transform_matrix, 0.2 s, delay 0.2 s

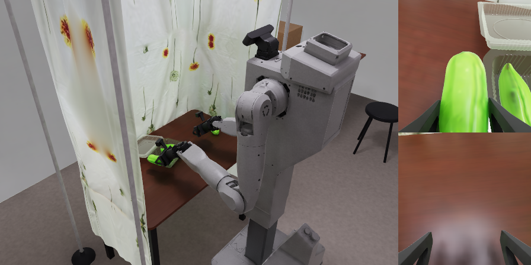R 593 -111 92, 76 -6 -64, -8 -100 0, 70. L 552 254 99, 76 22 -62, 30 -95 3, 48. Base. Head 0 60. Camera -636 1219 1317, 56 -61 -56, -74 -68 0
right matrix: 0.641 -0.083 0.763 0.593 -0.056 -0.997 -0.061 -0.111 0.766 -0.003 -0.643 0.092; gripper: 0.070
left matrix: 0.580 0.303 0.756 0.552 0.208 -0.952 0.223 0.254 0.788 0.028 -0.615 0.099; gripper: 0.048
base: 0.000 0.000 0.000
head: 0.000 1.055

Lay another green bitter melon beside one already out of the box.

right matrix: 0.659 0.126 0.741 0.590 0.082 -0.992 0.095 -0.007 0.747 -0.002 -0.665 0.091; gripper: 0.072
left matrix: 0.614 0.282 0.737 0.519 0.202 -0.959 0.199 0.344 0.763 0.027 -0.646 0.081; gripper: 0.030
